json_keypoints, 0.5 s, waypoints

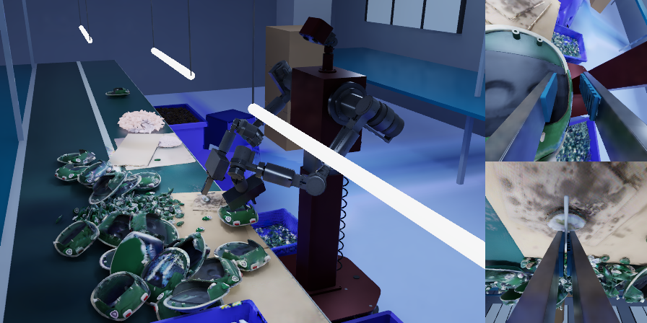R 459 -122 52, 43 -3 -90, 8 100 0, 3. L 347 89 71, -39 -62 -68, -89 5 46, 28. Camera 947 1679 858, -32 -88 -34, -94 34 0
{"right": {"points": [408.4, -118.5, 160.6, 458.6, -133.6, 52.1, 460.3, -111.0, 52.1]}, "left": {"points": [393.4, 163.3, 153.3, 325.8, 90.0, 82.4, 368.2, 87.8, 60.4]}}

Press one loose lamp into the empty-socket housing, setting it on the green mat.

{"right": {"points": [408.5, -118.2, 147.3, 458.1, -139.3, 38.6, 460.7, -103.6, 38.8]}, "left": {"points": [442.9, 169.1, 202.5, 382.2, 99.4, 120.9, 433.3, 104.5, 98.0]}}
